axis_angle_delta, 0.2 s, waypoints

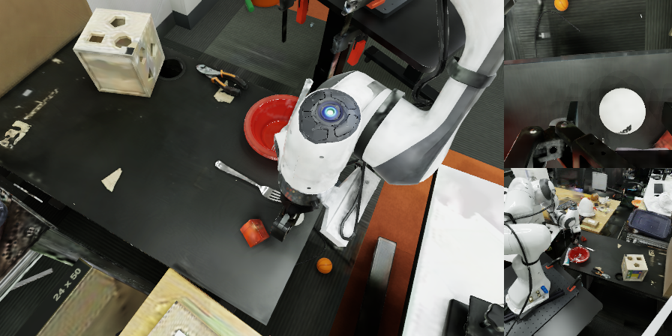R 556 295 17, 0 -1 -100, 96 27 0, 81. Camera 766 409 653, -30 -35 -89, -76 66 0

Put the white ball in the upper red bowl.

position: -0.2 -0.1 0.2; rotation: -0.17 0.97 0.15 0.2; gripper: 8.0
